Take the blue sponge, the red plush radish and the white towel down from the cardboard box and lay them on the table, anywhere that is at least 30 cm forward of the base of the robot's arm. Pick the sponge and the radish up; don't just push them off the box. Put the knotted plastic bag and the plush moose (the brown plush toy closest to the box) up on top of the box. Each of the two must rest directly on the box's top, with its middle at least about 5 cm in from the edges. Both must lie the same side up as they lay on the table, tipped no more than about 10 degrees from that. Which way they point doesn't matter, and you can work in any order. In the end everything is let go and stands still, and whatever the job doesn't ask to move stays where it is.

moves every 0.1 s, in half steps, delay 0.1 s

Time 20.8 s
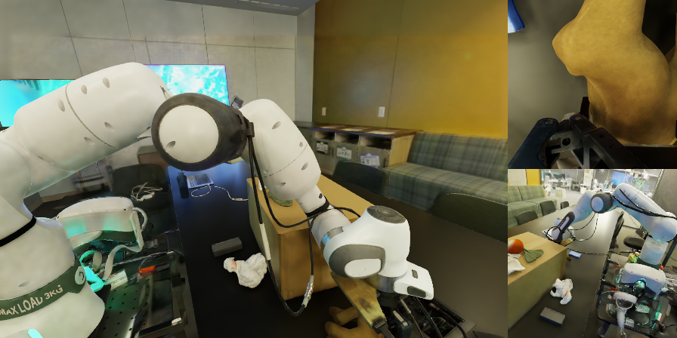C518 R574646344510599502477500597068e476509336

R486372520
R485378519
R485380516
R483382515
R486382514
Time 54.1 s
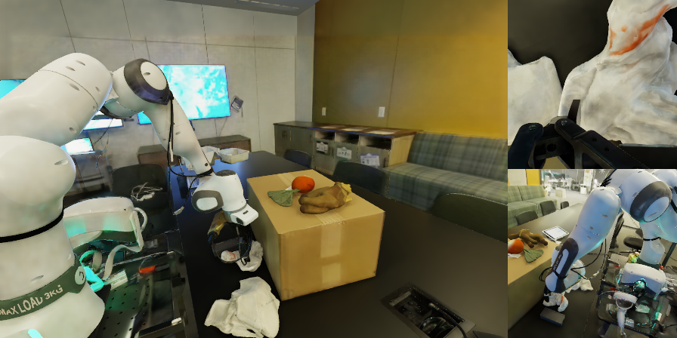C518 R486646412515599499504501600085e418490396

R505506507
R505506504
R503504503
hold
hold
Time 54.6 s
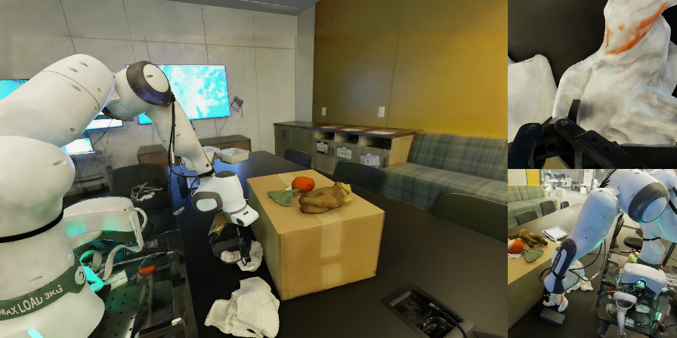C518 R487647413517599500502500600085e419491396

hold
hold
hold
R498498499500500500460
R498498499500500500460
R498498499500500500460
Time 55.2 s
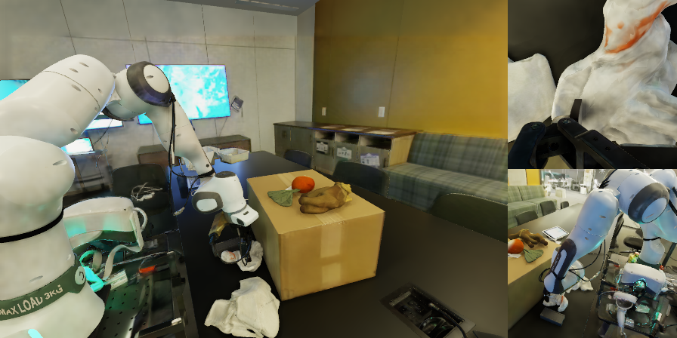C518 R487647413517599500502500600073e419491396

R498498499500500500460
R498496499500500500460
R498496499500500500460
R498496499500500500460
R497496497500500500464
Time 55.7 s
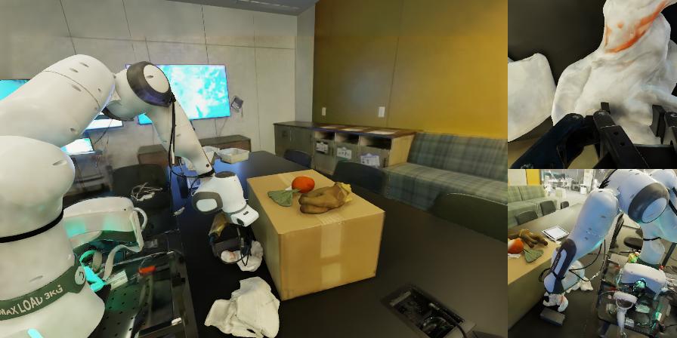C518 R487647413517599500502500600026e419491396

R496496499500500500474
R497496500500498500483
R497494503500498500490
R497494503500500500491
R492470501500500500493
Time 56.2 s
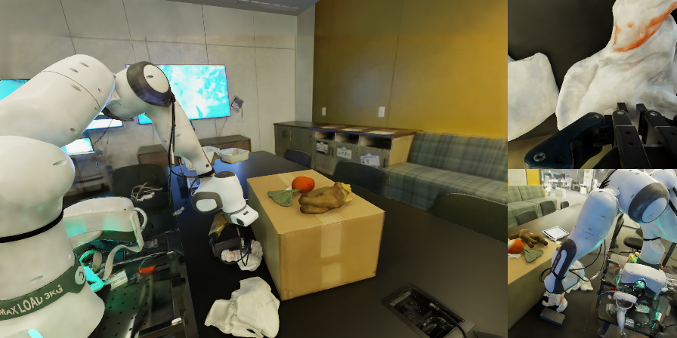C518 R487646414517598500502499600002e418490396

R487448494
R483422496
R477402502
R470396509499504504500
R464394512501506506500
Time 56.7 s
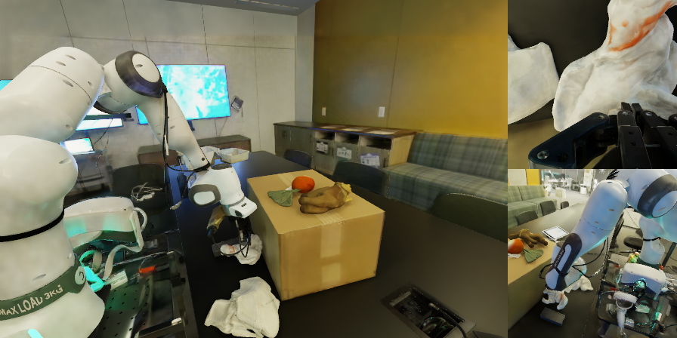C518 R486635415519598501500499600001e412483394

R461398513499508507500
R460402511498508506500
R461404513498508506500
R461406513498508506500
R463406514498510506500
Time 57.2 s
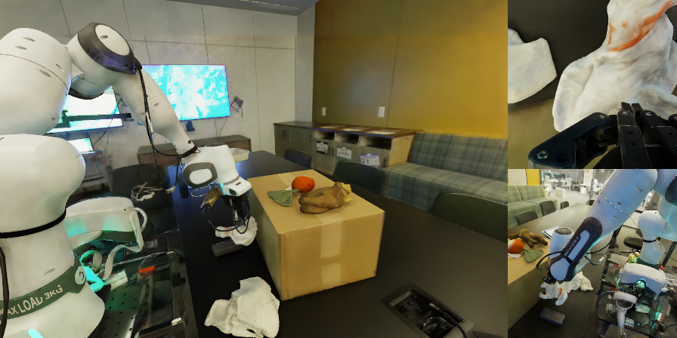C518 R482618420519598501501499600001e400472388

R465406515499510504500
R466406516499510504500
R466406516499510504500
R466406516498510506500
R468406518498510506500
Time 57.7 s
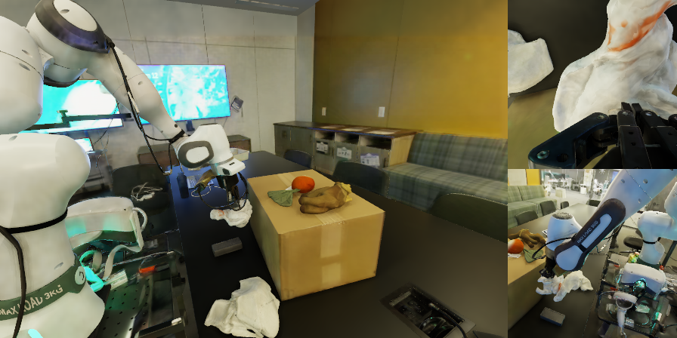C518 R478601426519598501503499600001e391463380

R472406519499510504500e475450439
R474406520497508503500e482452439
R481408523497510503500
R486408527499510504500
R504410537499510504500
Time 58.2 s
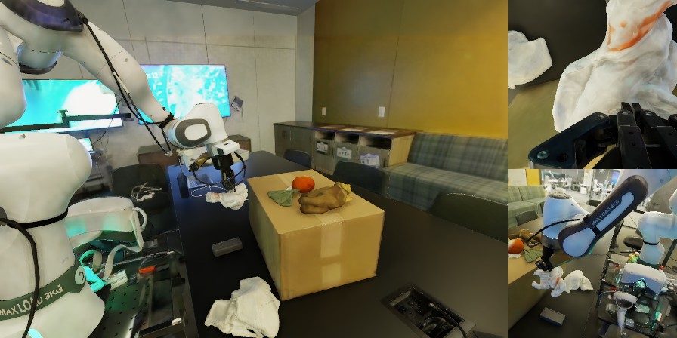C518 R475585431518598500505499600001e386457373

R519414544499510504500
R538424549497510503500
R551432552496510502500
R566444551496510499500
R576456552494510498500
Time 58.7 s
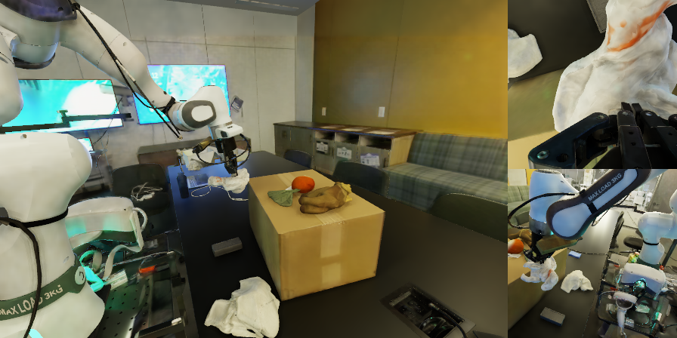C518 R480573440515599503507496600001e388456371

R584474552493510497500
R585486554490510497500
R587496555490508497500
R587502558490508497500
R587508561491508498500
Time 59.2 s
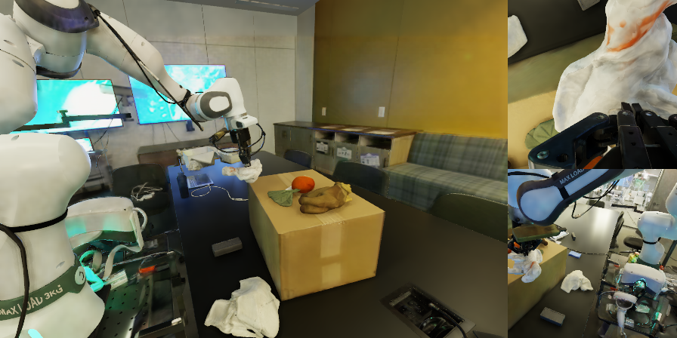C518 R494569449516599502511496599001e396462379

R587510561491506498500
R587512561491506498500
R587512561493504499500
R583518560493504499500e575582551
R576522556493504499500
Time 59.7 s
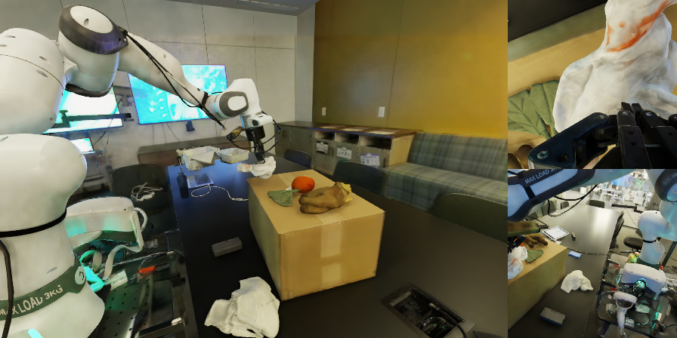C518 R509569458517599501513497599001e406472387

R560522546493504499500
R543530535493504499500
R529536528493504499500
R518538522494504501500
R512536517494504501500
